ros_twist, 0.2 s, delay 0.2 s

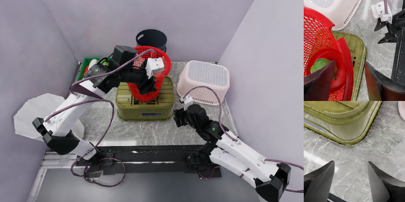R 206 -167 151, 73 36 -58, 44 -90 -1, 60. L 257 -18 377, 27 -83 -49, -96 -24 -13, 53. Camera -124 7 864, 51 -3 -86, -2 -100 2

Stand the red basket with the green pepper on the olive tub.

right_twist: {linear: {x: 0.000, y: 0.000, z: 0.000}, angular: {x: 0.00, y: 0.00, z: 0.00}}
right_gripper: {position: 0.060}
left_twist: {linear: {x: -0.020, y: 0.051, z: 0.101}, angular: {x: 0.01, y: 0.03, z: 0.03}}
left_gripper: {position: 0.054}
